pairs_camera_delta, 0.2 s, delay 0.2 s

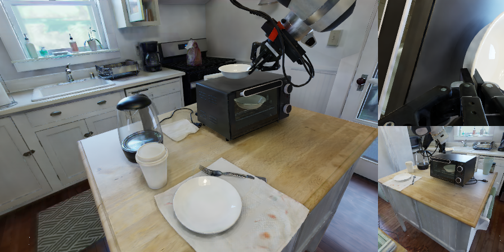R 235 -210 695, -47 49 73, -64 -76 10, 5. Camera 407, -7 -88 -46

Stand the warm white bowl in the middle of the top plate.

position x=+0 y=-5 z=-12 rotation rx=-1.5 ry=+0.1 rz=+0.0 grip=-5
